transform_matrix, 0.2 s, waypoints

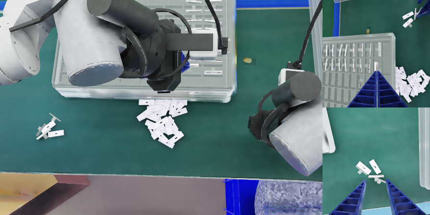R 296 -379 36, 21 -3 -98, -11 -99 0, 43. L 409 -198 122, 18 -47 -86, -98 -1 -20, 4. Camera 171 -204 715, 25 9 -97, 3 -100 -8
right matrix: 0.971 -0.114 0.209 0.296 -0.111 -0.994 -0.026 -0.379 0.211 0.002 -0.978 0.036; gripper: 0.043
left matrix: -0.085 -0.980 0.182 0.409 -0.882 -0.011 -0.471 -0.198 0.464 -0.200 -0.863 0.122; gripper: 0.004

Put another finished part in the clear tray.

right matrix: 0.971 -0.113 0.211 0.296 -0.111 -0.994 -0.024 -0.380 0.212 0.000 -0.977 0.031
left matrix: -0.098 -0.978 0.185 0.415 -0.884 0.000 -0.468 -0.205 0.458 -0.209 -0.864 0.119; gripper: 0.000
